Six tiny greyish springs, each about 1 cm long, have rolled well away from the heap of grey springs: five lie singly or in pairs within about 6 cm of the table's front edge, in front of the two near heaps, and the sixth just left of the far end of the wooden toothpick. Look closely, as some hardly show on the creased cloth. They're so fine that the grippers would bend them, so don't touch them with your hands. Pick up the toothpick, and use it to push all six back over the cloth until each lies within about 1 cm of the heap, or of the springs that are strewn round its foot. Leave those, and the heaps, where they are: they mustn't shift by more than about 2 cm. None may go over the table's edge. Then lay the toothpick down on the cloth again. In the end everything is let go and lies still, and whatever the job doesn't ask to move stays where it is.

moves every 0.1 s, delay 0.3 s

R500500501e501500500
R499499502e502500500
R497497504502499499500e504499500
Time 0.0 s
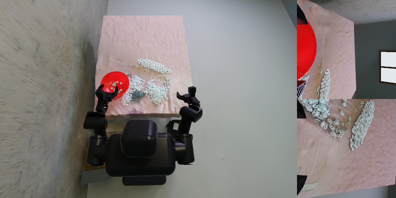C570 R576762366478560577596501527094e563756252 L432729364513528595599500487095e423758243

R495495507503498499500e506499500
R493494508503498499500e509498500
R492493509503498499500e511498501
R490492510504498498500e512497501
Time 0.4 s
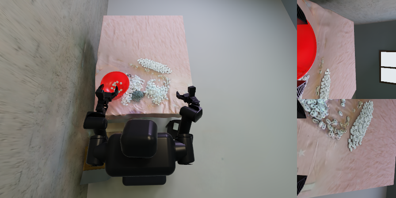C570 R575762368478559578596500527094e565756252 L432729364513528595599500487095e423758243

R488491511504498498500e513497501
R484491510504497499500e515496501
R483491509504497499500e517495501
R482491508504497499500e517494501
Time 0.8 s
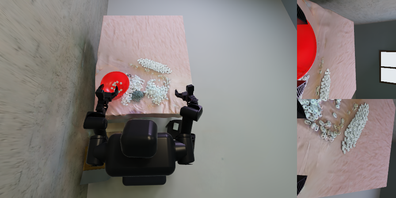C570 R571759372477555580595497530094e569755252 L432729364513528595599500487095e423758243

R480492506503497499500e518494501
R478493504503497500500e519493501
R477494502502497500500e519492501
R478496499e519491502
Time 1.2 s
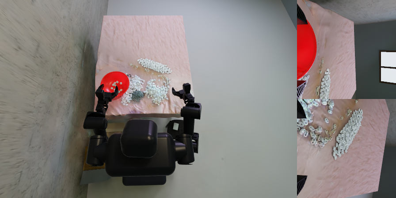C570 R564755376474551582594495533094e576753252 L432729364513528595599500487095e423758243

R477497496500498500500e519491502
R478499493499498500500e519490501
R479501491499498500500e519490501
R480503489498498500500e518489500
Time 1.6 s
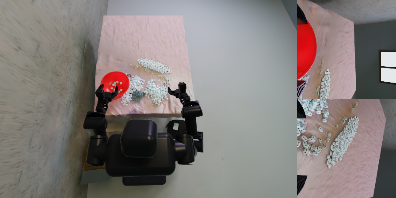C570 R555753376471549582593494536094e583750253 L432729364513528595599500487095e423758243

R481505485496499500500e518489501
R484506483496499500500e517488501
R486507482495499499500e517488501
R488509480494500499500e515488501
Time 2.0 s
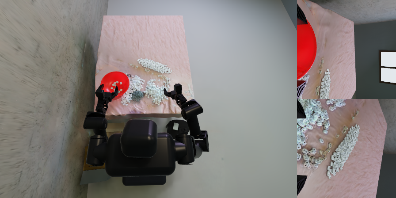C570 R546754372469551580592497538094e591745253 L432729364513528595599500487095e423758243

R490508480494500498500e514489502
R493508480494500498500e513489501
R495508480494500498500e512489500
R497508481495500498500e511490500
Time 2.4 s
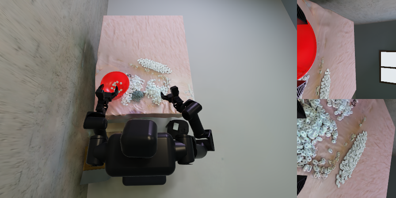C570 R540757364469557576592499539094e597741253 L432729364513528595599500487095e423758243

R497507481495500498500e510491500
R498507482495500498500e509492501
R500505486496500498500e507493501
R500505489496500498500e505494501
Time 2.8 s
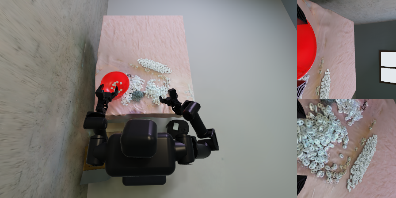C570 R538761356471564571592500538094e602737253 L432729364513528595599500487095e423758243

R500503492497500498500e504496501
R501502495e502498500
R501501498e501499499
hold
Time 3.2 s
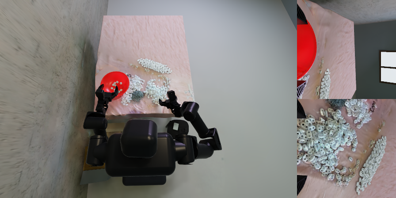C570 R537763351472569567592500538094e605734253 L432729364513528595599500487095e423758243

hold
hold
hold
R490504493493500497486
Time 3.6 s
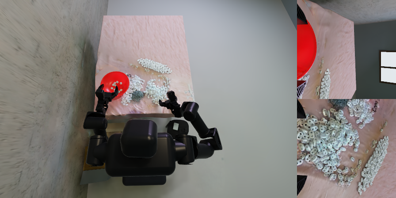C570 R538763350473570566592500538094e605734254 L432729364513528595599500487095e423758243

R481509485487500494486
R474509485485499494474
R475511484484499493480e494487545
R475512484484499493474e494483544
R477512483485499492482
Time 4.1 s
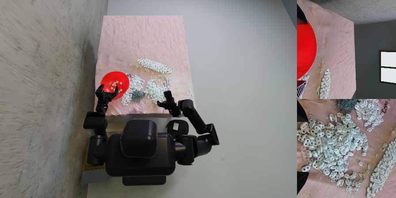C570 R533766345477579557593500538083e602734263 L432729364513528595599500487095e423758243

R476512482485499492474
R474512482484499493481e493467546
R488507491491499495488e500469532
R492506494493499494481
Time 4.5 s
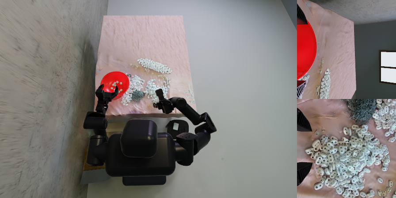C570 R523770338485592536592501538054e598729279 L432729364513528595599500487095e423758243

R488507490491500494485
R484506489491499495488
R493503496495499497495
R494503497496500498485
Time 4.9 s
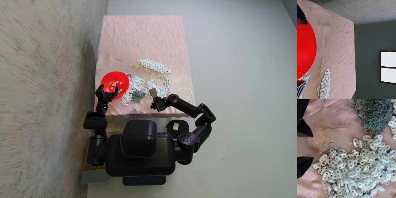C570 R516773332491597521592500539033e596720291 L432729364513528595599500487095e423758243

R493503495495500498486e493485514
R492503495495500497489e492483516
R495502498497500497495
R495503497497500498500
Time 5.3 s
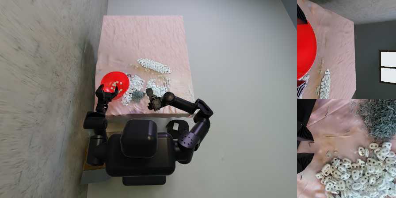C570 R512775329494599512592501539019e592716298 L432729364513528595599500487095e423758243

R496502497497500499500e495487510
R495502497497500499500e495482512
R497501499498500497500
R498502498
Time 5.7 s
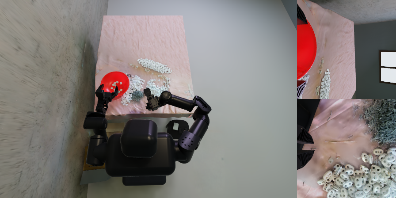C570 R510776327497600506592501539011e589712302 L432729364513528595599500487095e423758243

R499501500
R500500500e500491504
Re500491504
hold
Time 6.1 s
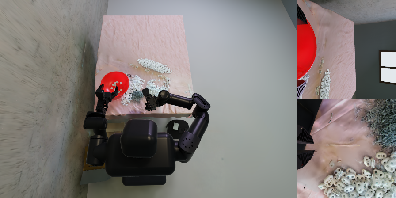C570 R508777327499600503592500539011e588708306 L432729364513528595599500487095e423758243

hold
hold
hold
hold
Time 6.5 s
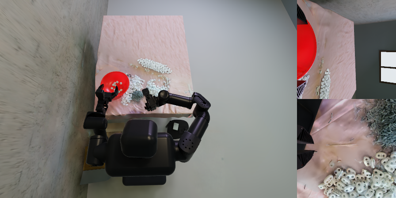C570 R508777327499600503592500539011e588707306 L432729364513528595599500487095e423758243

hold
hold
hold
R497505504
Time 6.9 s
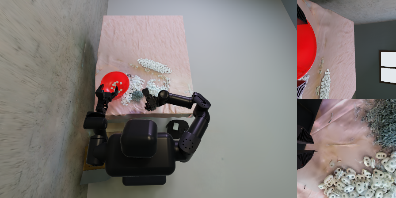C570 R508777327499600503592499539011e588707306 L432729364513528595599500487095e423758243

R495510506
R494513507e491492508
R495513506499500500500e492488509
R499507506
R498506505
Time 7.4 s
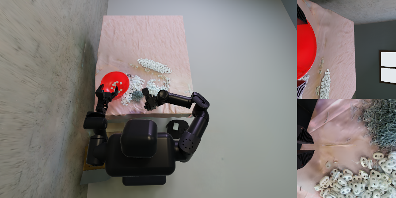C570 R507779328499600503592500539011e586707307 L432729364513528595599500487095e423758243

R496507505
R496508504e494490506
R498506502500501500500e495488506
R500504503
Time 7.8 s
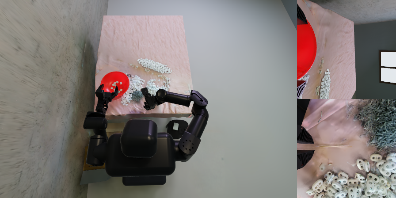C570 R506782330499600503592500538011e584704309 L432729364513528595599500487095e423758243

R500505500
R499505499
R499505499
R499505500e497493503
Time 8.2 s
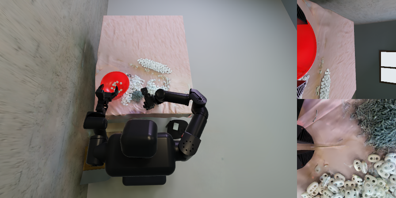C570 R505785331499600503593500537011e583701311 L432729364513528595599500487095e423758243

R500505500e497492504
R501503500
R501503499
R501503499
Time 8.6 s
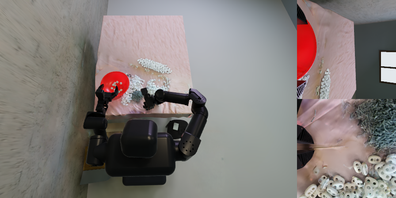C570 R505786331498600503593501537011e582701311 L432729364513528595599500487095e423758243

R501503499
R501503499
R501503499
R501503499
R501503499
R501503499
R501503499
R501503499
R501503499
R501503499
R501501499
R501499499
R501500499500499499489
R501500500500499500489
R500500500500500500494
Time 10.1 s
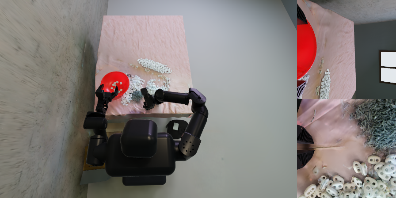C570 R505786331498600503593500537011e582700312 L432729364513528595599500487095e423758243

hold
hold
hold
hold
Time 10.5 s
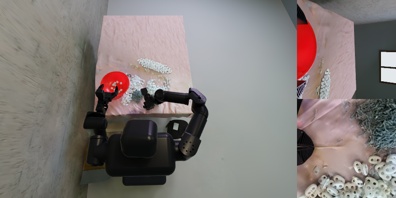C570 R505786331499600503593500538000e582699312 L432729364513528595599500487095e423758243

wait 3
R501495500500501500500
R501491500500503500500
R496491498500511500500
R490493495500517500500
R487497490499518501500
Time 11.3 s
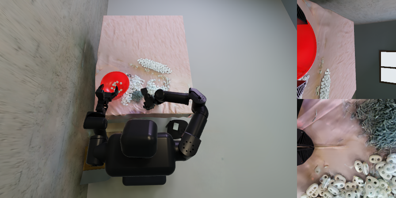C570 R505785331499600502593500536000e582700312 L432729364513528595599500487095e423758243

R486499490499518501500e495501502
R486500490499519501500e492499504
R487499491500519500500
R488500490499519500500
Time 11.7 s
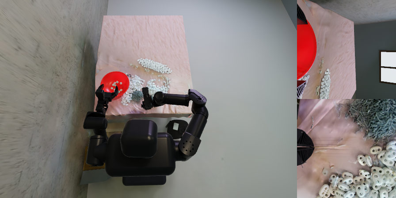C570 R501783329499600502599500513000e582701311 L432729364513528595599500487095e423758243

R486500489498518500500
R486500490499518500500e485505504
R485500490499519501500e484503505
R487500491500518500500
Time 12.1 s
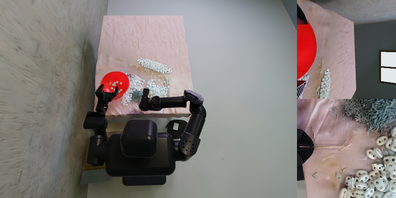C570 R496783327500600502599500484000e579703312 L432729364513528595599500487095e423758243

R487500491500518500500
R486500490499519501500
R485500490499519501500
R485500491499519500500e475504504
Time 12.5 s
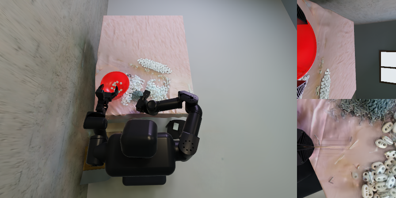C570 R491782324500600501591500458000e572706314 L432729364513528595599500487095e423758243

R486500490499518500500e474502504
R492499497501510500500
R493501496500509500500
R493502496500512500500
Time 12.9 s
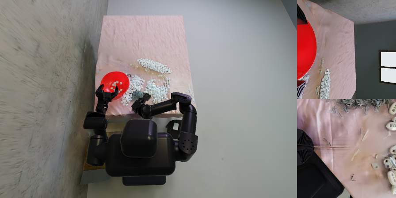C570 R485782320500600499575500434000e563710315 L432729364513528595599500487095e423758243

R492502495499511501500
R495502497500507500500
R497503499500505500500
R497505499500504500500
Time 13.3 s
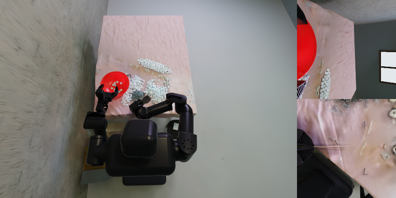C570 R482783318499600500564500423000e557711315 L432729364513528595599500487095e423758243

R497506499500505500500
R497505499
R499505500
R501503501
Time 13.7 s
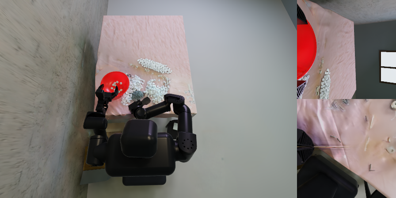C570 R480784318499600499558500418000e554713314 L432729364513528595599500487095e423758243

hold
hold
hold
R494501506
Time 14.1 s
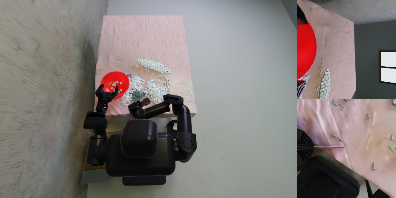C570 R480785317499600499556500417000e553714314 L432729364513528595599500487095e423758243

R487500510
R485499514500501501500
R487499516499502501500
R489500517499503501500
R488500516500503501500
R493500510
